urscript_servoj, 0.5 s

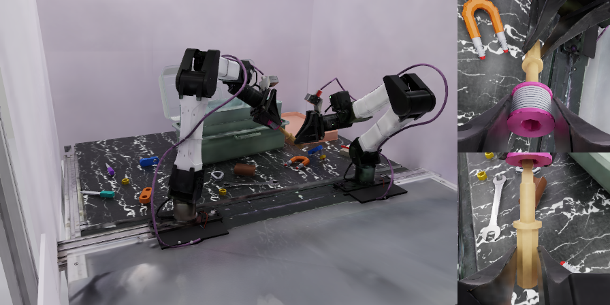R joints -3 49 13 3 -75 -23, 182 -153 122, 27 95 -15, 94 -29 -15, 20. L joints -45 105 88 -36 46 3, 215 -85 180, -22 -80 -56, -82 -16 55, 39. Camera -919 553 583, 86 -35 -37, -38 -93 0
servoj([-0.0477, 0.8481, 0.2274, 0.0568, -1.3021, -0.3948]) # right
rq_move(200) # right
servoj([-0.7902, 1.8368, 1.5412, -0.6357, 0.8047, 0.0461]) # left
rq_move(144) # left

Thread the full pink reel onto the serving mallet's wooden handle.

servoj([-0.0477, 0.8485, 0.2293, 0.0571, -1.3063, -0.3917]) # right
rq_move(255) # right
servoj([-0.8505, 1.8920, 1.4931, -0.4896, 0.7527, -0.0330]) # left
rq_move(255) # left
